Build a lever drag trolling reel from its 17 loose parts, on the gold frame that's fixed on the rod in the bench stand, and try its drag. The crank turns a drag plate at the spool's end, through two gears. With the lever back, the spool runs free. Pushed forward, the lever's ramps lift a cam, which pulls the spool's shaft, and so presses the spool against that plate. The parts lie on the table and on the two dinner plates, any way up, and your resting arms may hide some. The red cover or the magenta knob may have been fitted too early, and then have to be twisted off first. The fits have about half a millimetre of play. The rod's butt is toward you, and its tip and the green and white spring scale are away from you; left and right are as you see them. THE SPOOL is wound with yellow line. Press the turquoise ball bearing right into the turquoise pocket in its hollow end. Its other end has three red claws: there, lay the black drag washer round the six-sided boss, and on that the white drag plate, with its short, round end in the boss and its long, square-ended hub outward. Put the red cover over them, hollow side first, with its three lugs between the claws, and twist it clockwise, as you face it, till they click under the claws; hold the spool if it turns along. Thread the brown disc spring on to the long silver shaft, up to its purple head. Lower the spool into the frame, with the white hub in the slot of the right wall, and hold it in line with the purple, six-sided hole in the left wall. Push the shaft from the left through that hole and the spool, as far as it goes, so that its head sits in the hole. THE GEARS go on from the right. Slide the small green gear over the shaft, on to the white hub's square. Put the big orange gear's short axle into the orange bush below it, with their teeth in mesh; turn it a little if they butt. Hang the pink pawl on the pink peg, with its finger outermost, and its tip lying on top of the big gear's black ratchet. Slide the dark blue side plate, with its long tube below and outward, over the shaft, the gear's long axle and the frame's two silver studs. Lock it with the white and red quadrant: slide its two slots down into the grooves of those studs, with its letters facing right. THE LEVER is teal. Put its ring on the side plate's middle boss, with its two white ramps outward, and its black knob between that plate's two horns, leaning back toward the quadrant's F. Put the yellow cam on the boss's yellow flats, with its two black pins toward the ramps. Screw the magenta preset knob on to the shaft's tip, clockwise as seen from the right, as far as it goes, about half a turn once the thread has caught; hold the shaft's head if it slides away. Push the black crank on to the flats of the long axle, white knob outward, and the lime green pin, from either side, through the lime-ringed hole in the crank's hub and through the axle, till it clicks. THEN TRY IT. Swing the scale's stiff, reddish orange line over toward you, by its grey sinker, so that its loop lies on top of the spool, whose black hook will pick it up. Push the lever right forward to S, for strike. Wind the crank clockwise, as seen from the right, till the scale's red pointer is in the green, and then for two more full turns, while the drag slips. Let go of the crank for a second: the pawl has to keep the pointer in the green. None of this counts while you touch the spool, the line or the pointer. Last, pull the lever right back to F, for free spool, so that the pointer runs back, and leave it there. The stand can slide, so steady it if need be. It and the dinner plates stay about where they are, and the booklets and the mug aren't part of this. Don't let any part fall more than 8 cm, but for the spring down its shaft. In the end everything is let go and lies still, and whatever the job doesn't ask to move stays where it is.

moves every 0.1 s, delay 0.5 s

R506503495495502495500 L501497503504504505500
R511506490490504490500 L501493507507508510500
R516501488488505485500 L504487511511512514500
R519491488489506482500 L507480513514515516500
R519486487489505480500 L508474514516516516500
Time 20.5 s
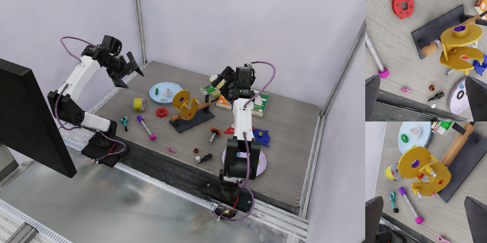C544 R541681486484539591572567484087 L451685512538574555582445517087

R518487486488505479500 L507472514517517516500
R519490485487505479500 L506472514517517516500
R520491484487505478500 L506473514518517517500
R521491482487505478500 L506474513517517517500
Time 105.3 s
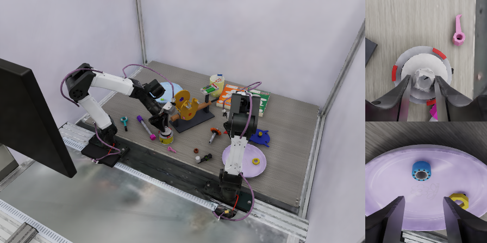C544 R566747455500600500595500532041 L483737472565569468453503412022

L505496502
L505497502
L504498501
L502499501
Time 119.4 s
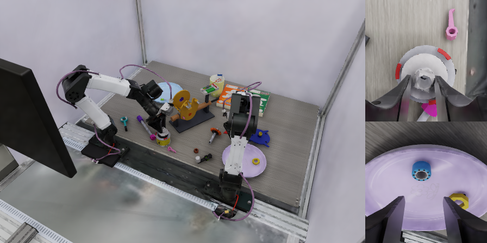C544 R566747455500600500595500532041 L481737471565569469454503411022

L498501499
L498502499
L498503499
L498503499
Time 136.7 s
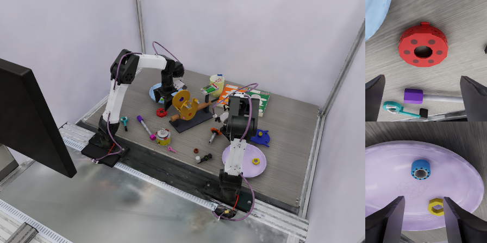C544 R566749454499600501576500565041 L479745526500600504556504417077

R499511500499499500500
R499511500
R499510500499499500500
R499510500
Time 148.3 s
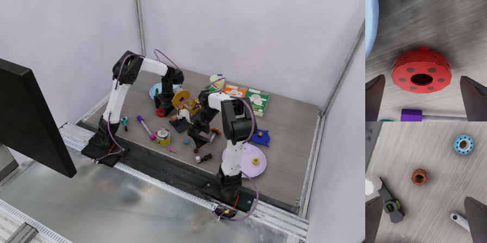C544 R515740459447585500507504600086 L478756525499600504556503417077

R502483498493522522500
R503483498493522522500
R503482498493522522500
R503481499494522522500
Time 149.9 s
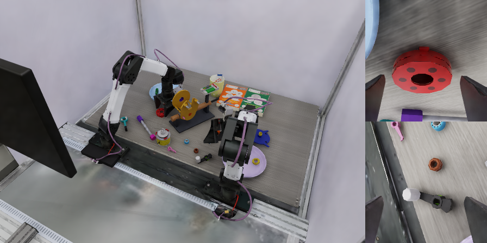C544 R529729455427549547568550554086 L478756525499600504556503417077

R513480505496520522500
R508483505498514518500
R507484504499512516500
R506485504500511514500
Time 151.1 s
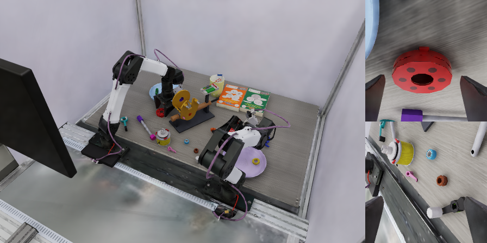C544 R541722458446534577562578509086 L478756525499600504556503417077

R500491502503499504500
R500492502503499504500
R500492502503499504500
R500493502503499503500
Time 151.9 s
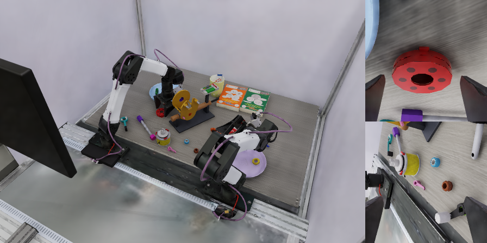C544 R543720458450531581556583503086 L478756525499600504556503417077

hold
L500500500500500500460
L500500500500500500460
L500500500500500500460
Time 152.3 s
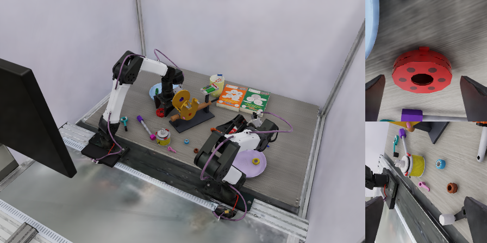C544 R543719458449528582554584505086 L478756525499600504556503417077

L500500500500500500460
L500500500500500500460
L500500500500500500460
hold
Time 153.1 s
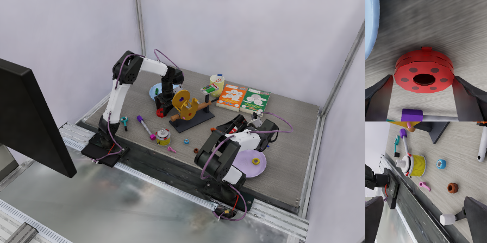C544 R543719459449528582553584505086 L478756526499600504556504417060

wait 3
L495486497499502501490
L490472493497504503490
L482454493498509502490
L477437494499512501490
L472427494501516498490
L469425491501519498490
L467432483500523499490
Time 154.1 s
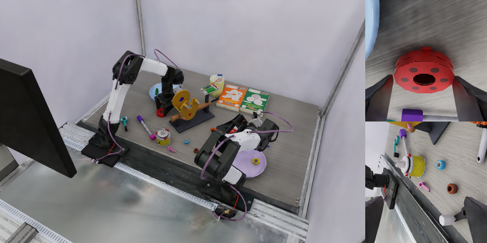C544 R543718459449528582554584505086 L477755525498600502555503416060

L469439477500525500490
L476449472500526501490
L482456468500526501490
L491466463500526501490
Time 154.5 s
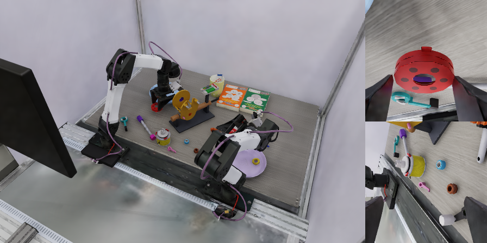C544 R543718459449528582554584505086 L469738523499600503545503411060

L499475459500526501490
L506487456499525501490
L511497454499523501490
L509501465499517501490
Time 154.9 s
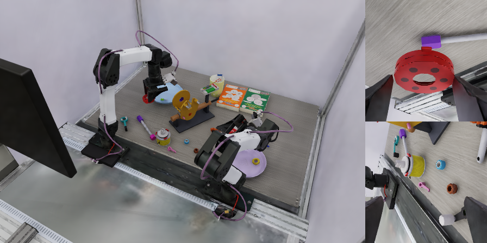C544 R543718459449528582554584505086 L460722516501600505525505403060

L514506467499515501490
L518508469500514500490
L522511466500514500490
L526514463500514499490
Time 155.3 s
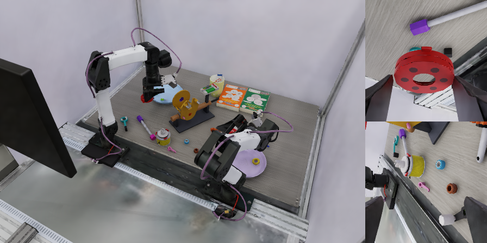C544 R543719459449528582554584505086 L462716503504600506499506400060

L528515465500512498490
L530518467500510497490
L530522467500509499490
L529525470499507500490
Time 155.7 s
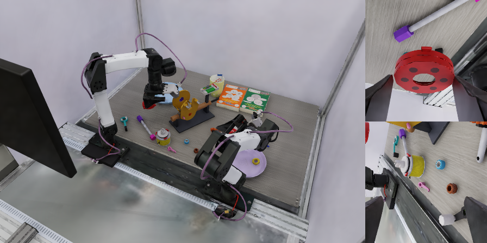C544 R543719459449528582554584505086 L464718492502600504481504402060

L525525473499506501490
L520521479499504500490
L516519484
L512518487500500500490
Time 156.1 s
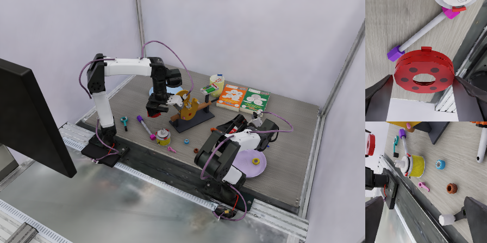C544 R543719459449528582554584505086 L471722482505600504465506407060

L510518490499499501490
L508517491499500502490
L507516492
L506515492
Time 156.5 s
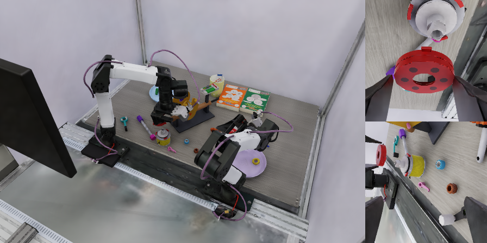C544 R543719459449528582554584505086 L476728475504600504457505410060

L506514491
L506514491500500501490
L505512492
L504510494
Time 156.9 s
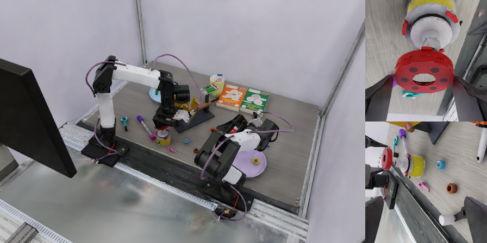C544 R543719459449528582554584505086 L477731473503600504456505410060

L503507496
L503506497
L502506496
L502506496
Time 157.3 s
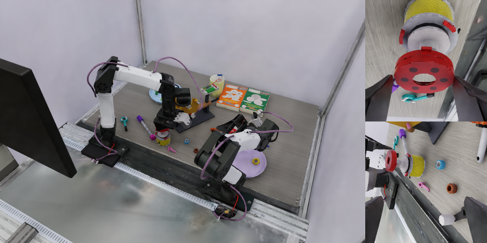C544 R543719459449528582554584505086 L478734472503600504455505411060

L502505497
L501503498
hold
hold
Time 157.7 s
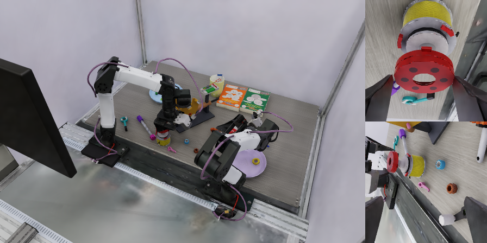C544 R543719459449528582554584505086 L479734472504600504455505411060

hold
hold
L500500500
L500502500
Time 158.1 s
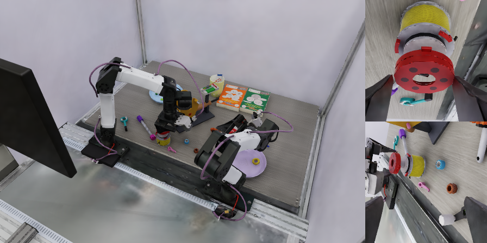C544 R543719459449528582554584505086 L479736471502600504456504410060

L500502500
L500503500
L499503500
L499504500
L499504500
L500504500
L500504500
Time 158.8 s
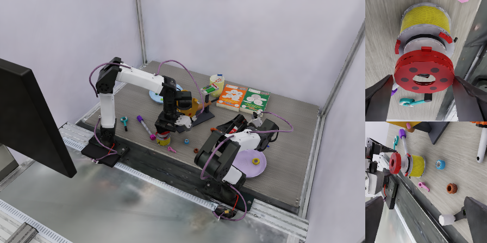C544 R543719459449528582554584505086 L479736471503600504456504410060

L500504500
L499505500
L499505500
L499505500
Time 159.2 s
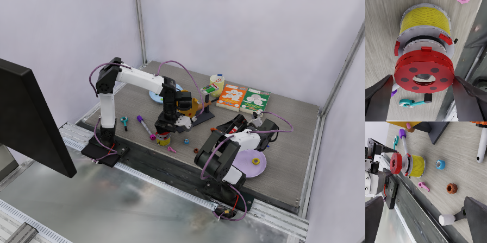C544 R543719459449528582554584505086 L479737471503600504456504410060

L499504500
L499504500
L499503500
L499503500
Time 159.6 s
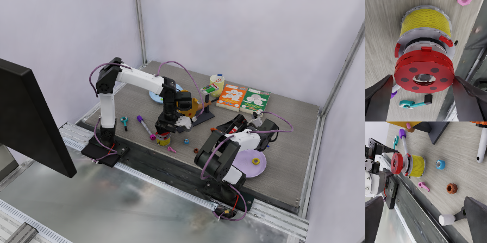C544 R543719459449528582554584505086 L479738471503600504456505410060

L500502500
L500502500
hold
L500502501
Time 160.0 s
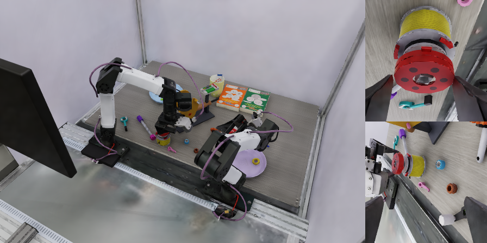C544 R543719459449528582554584505086 L479738471503600504456505410060

hold
L500502501
L500503501
L500504501
L500504500
L500504500
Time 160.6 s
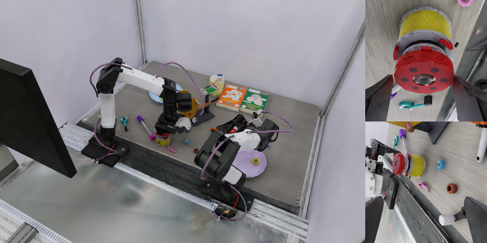C544 R543719459449528582554584505086 L479739471502600504456504410060

L500503501
L500503501
L500503501
L500503501
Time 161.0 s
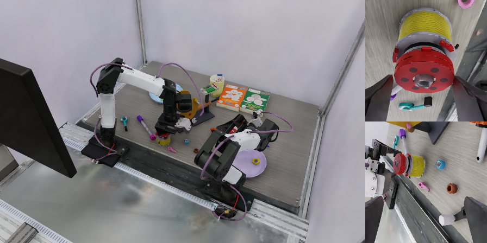C544 R543719459449528582554584505086 L479740471502600504456504410060

hold
hold
hold
hold
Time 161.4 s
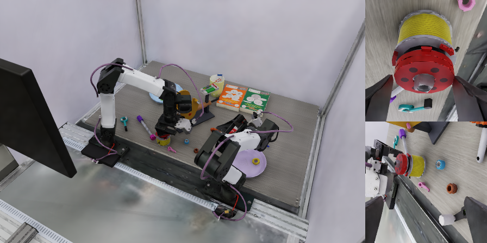C544 R543719459449528582554584505086 L479741471502600504456504410060

hold
L500501500499499500490
L500502500
L500503500
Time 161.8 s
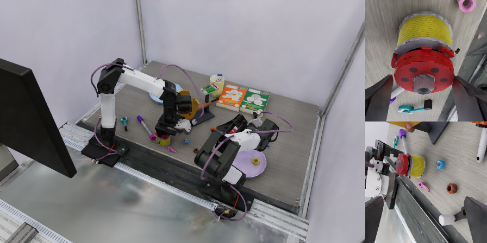C544 R543719459449528582554584505086 L479742471502600504456504410060

L500504499
L500504499
L500503499
L500504499
L500503499
L500503499
L500502499
hold
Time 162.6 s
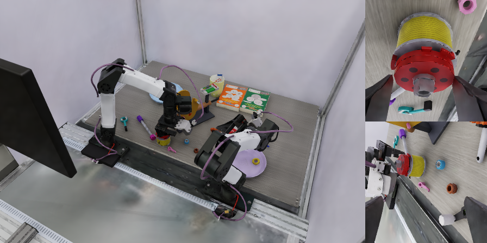C544 R543719459449528582554584505086 L479743471502600504456504410060

hold
hold
L500509497498500501490
L499518495496500502490
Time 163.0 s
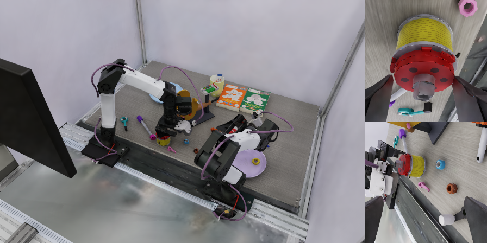C544 R543719459449528582554584505086 L479743471502600504456504410060

L498526492495500503490
L498533490494500504490
L497533490494500504490
L496533489493508504490
L496530488492516503490
L496530487492523503490
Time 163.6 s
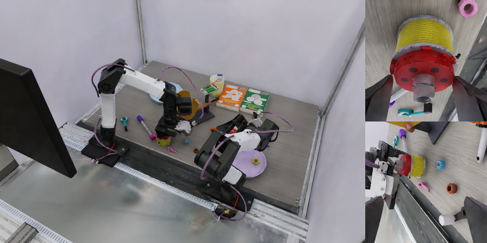C544 R543719459449528582554584505086 L479744471502600504456504410060

L494531487492528504490
L493530486491532504490
L492529485490533505490
L491529484490534505490
L489529483489535506490
L488529482489535506490
L486529481488536507490
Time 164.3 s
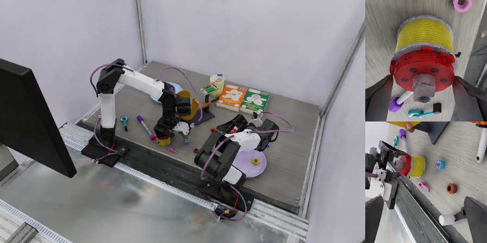C544 R543719459449528582554584505086 L478744471503600503442504419060

L484529481488535508490
L482529481488535509490
L480530481487535509490
L478530480487535510490
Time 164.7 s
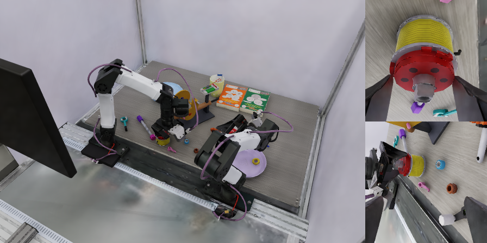C544 R543719459449528582554584505086 L476744472503600502422504437060

L478530480487528511490
L479530481488519511490
L479529481488512512490
L479529481488509512490
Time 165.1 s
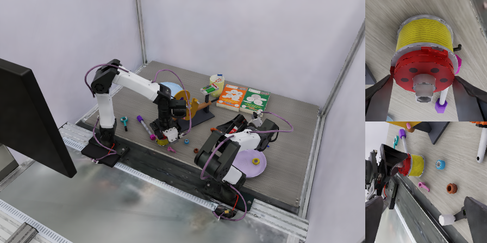C544 R543719459449528582554584505086 L475744472504600501408504460060

L479529480488507512490
L479529480488506512490
L479529480488506512490
L479529480488506512490
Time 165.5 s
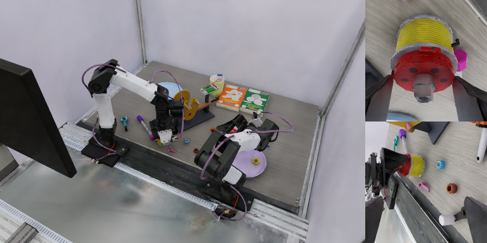C544 R543719459449528582554584505086 L474744473503600501403504477060

L479529480488506512490
L479529480488506512490
L485522485491504509490
L490515490494503506490
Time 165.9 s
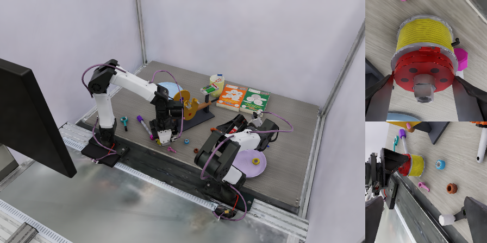C544 R543719459449528582554584505086 L474744473503600501402503478060

L495509495497502503490
L498504499500500501490
L498506499
L498506499
L497506499
L498506499
L497506499
L497506499
L498506499
L498506499
L493512496497500504490
L489517492495500507490
L485523489493500509490
L482528485491500510490
L481528485491500511490
L479531483490500512490
L477532481489500512490
L476534479488500513490
L476535479487500513490
L474535479487505514490
L472535479486510514490
L470535478486515514490
L468535479486520515490
L466535478485523515490
L465535479485523516490
L465535479486519516490
L466535479486514517490
L467535478486510517490
L467535479486508517490
L467535478486507517490
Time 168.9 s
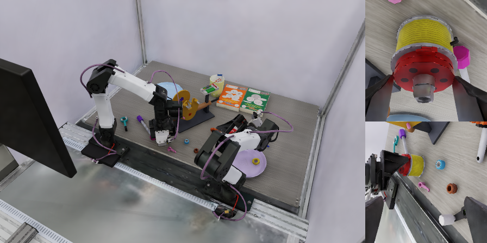C544 R543719459449528582554584505086 L473744473503600500400503493060

L467535478486507517490
L467535478486506517490
L467535478486506517490
L473529482489505514490
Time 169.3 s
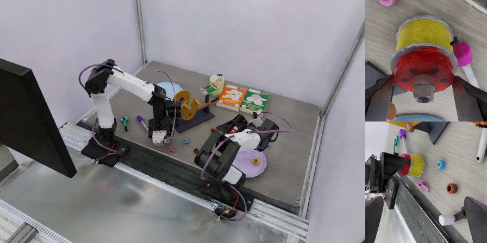C544 R543719459449528582554584505086 L473744474503600500400503499060

L478523485491504511490
L483518489493503509490
L489512492495502506490
L494507496497501503490
L498503499500500502490
L497504499
L497505499
L497505499
L497505499
L497505499
L497505499
L497505499
L497505499
L496495499499499504490
L494486499499498505490
L503479500499495503490
L510472501499492502490
L524472503499488500490
L534475504499484500490
L527483504499486501490
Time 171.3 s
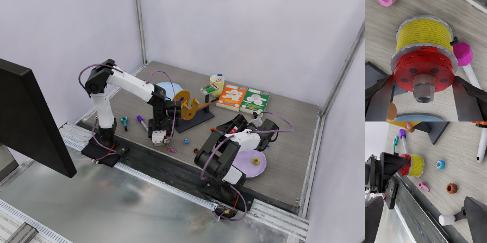C544 R543719459449528582554584505086 L473744474503600500400503500060

L528487504500486501490
L526487504500487500490
L529486505500487499490
L525487505500489499490
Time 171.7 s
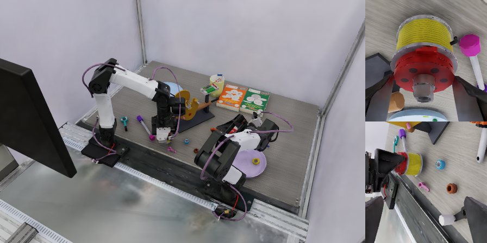C544 R543719459449528582554584505086 L480738474503600500400503493060

L519487505499490499490
L514487504499492500490
L513487504499492500490
L512488503500493499490
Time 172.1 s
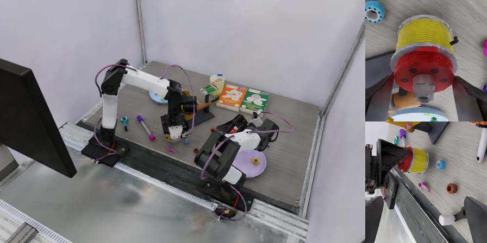C544 R543719459449528582554584505086 L490738474502600500402502482060

L510489502500494500490
L508489502500494500490
L509488502500495499490
L509488502500495499490
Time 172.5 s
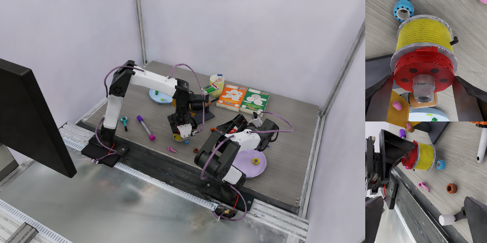C544 R543719459449528582554584505086 L497737475503600500403503476060

L507488503500495499490
L505488503500496499490
L502489503500497499490
L500489502
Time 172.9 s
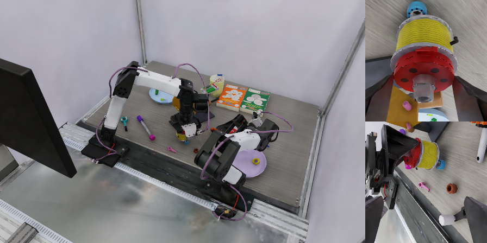C544 R543719459449528582554584505086 L500737475503600500404503472060

L500488502
L500488502
L500488502
L500489502
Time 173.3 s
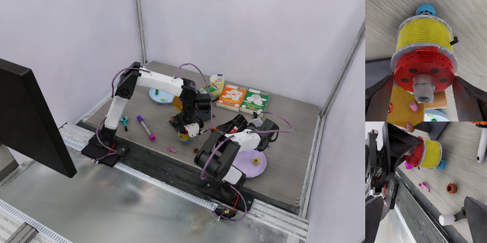C544 R543719459449528582554584505086 L502737475504600500405504470060

L500492502
L499495501
L500496500
L501497500
L502497500
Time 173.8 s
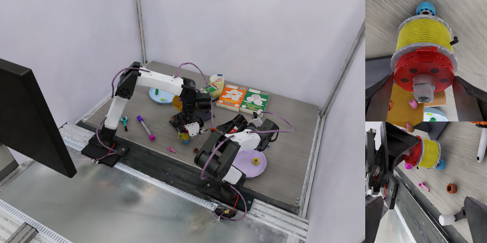C544 R543719459449528582554584505086 L502736475504600501405504469060

L501498500
L501498500
L501498500
L501498500
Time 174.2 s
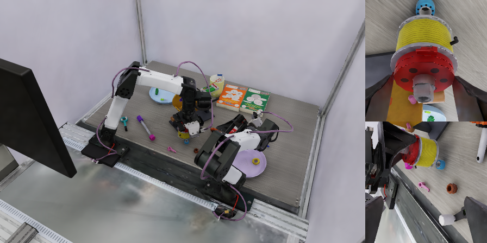C544 R543719459449528582554584505086 L502735475503600501405503468060

L501498500
hold
hold
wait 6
L503505494499499500490
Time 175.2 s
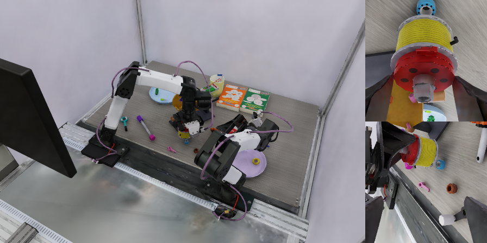C544 R543719459449528582554584505086 L502734475504600501405504468060

L505509489
L505509488
L505512487
L504514485
L504516485
L502516488
L501519490499500503490
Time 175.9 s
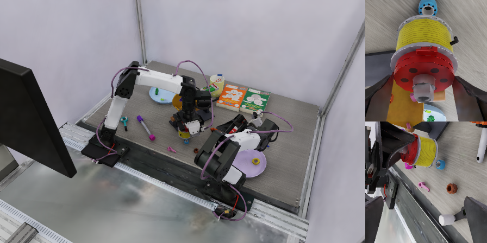C544 R543719459449528582554584505086 L503734475505600501406505467060

L499522492499500504490
L498522492499500504490
L496524492499501505490
L494525493499501506490
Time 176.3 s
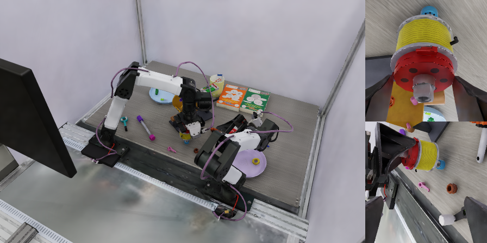C544 R543719459449528582554584505086 L504734472507600501406507467060

L494525494499500507490
L494524494499500506490
L494523494499500506490
L494522494499500506490
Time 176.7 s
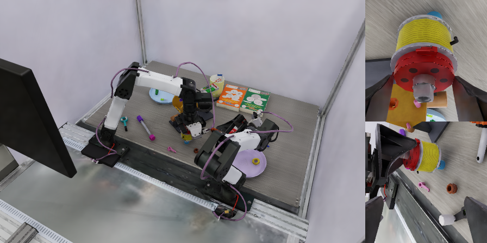C544 R543719459449528582554584505086 L505735472509600500406509467060

L494521494499500507490
L494521494499500507490
L493521494499500507490
L494518495499500506490
